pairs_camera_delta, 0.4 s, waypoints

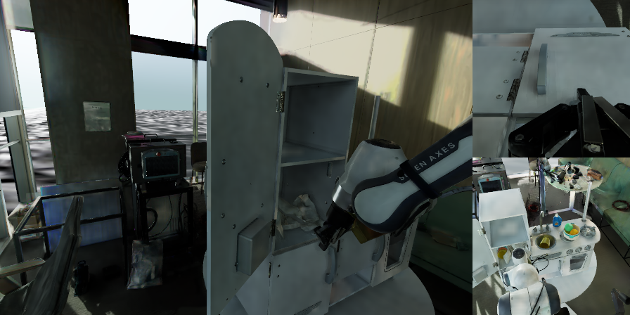R 254 257 670, -19 84 51, -89 7 -45, 0. Camera 743, 3 -97 -22

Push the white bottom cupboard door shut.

position x=-1 y=-2 z=+3 rotation rx=-0.2 ry=+0.6 rz=+0.0
